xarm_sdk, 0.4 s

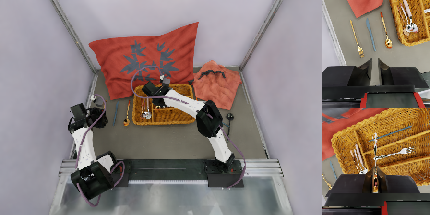R 370 42 115, 63 -5 -77, -25 -96 -14, 5. L 235 355 137, 68 -19 -71, -25 -97 1, 19. Camera -165 -2 963, 50 4 -86, 0 -100 -4
right.set_servo_cartesian([369.6, 42.4, 115.3, -169.7, -38.4, -20.8])
right.set_gripper_position(49)
left.set_servo_cartesian([235.1, 354.7, 136.9, 179.2, -44.5, -14.2])
left.set_gripper_position(179)

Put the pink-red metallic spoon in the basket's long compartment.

right.set_servo_cartesian([367.4, 110.6, 105.0, -168.2, -36.7, -9.3])
right.set_gripper_position(0)
left.set_servo_cartesian([235.1, 354.7, 136.9, 179.1, -44.4, -14.2])
left.set_gripper_position(177)
